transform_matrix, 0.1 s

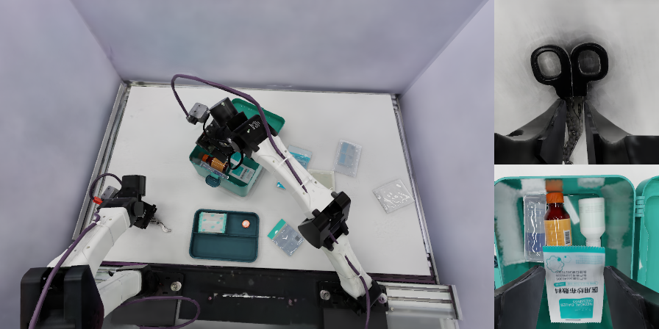R 406 107 173, 35 50 -79, 88 -47 10, 55. L 200 355 17, 14 36 -92, 94 -35 1, 19. Camera 49 10 866, 39 2 -92, 5 -100 0
right matrix: 0.320 0.880 0.351 0.406 0.730 -0.465 0.501 0.107 0.604 0.095 -0.791 0.173; gripper: 0.055
left matrix: 0.319 0.937 0.140 0.200 0.867 -0.348 0.356 0.355 0.382 0.008 -0.924 0.017; gripper: 0.019

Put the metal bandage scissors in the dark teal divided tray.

right matrix: 0.306 0.889 0.342 0.399 0.720 -0.451 0.528 0.111 0.623 0.084 -0.778 0.186; gripper: 0.051
left matrix: 0.333 0.935 0.125 0.195 0.868 -0.355 0.347 0.354 0.369 -0.007 -0.929 0.015; gripper: 0.014
